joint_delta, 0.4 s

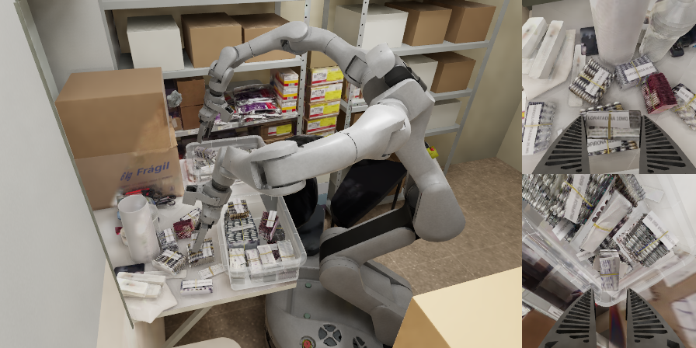R joints 65 -40 -138 -69 -21 39 39, 671 -341 176, 34 -10 -94, 28 96 0, 55. L joints -47 50 122 -112 -147 3 60, 556 188 75, 38 8 -92, 21 -98 0, 92. Camera 219 1010 932, 11 -82 -56, -99 -14 0

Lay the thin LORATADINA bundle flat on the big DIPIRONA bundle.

R500500500500500500500501 L458482577492489464457495
